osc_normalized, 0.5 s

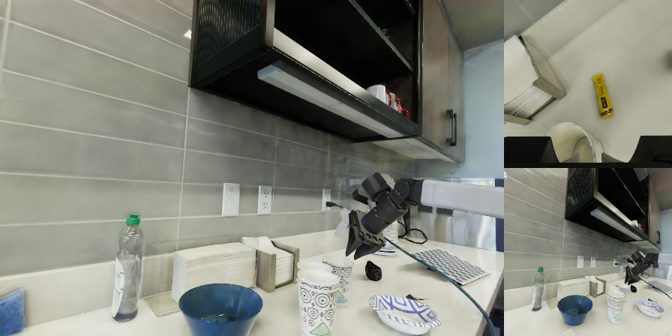R 573 -76 132, 74 -12 -66, -42 -85 -31, 25. Camera 166 585 311, 81 -58 7, -58 -81 6

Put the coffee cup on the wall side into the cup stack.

[-0.002, -0.004, 0.005, 0.000, 0.000, -0.001, 0.31]
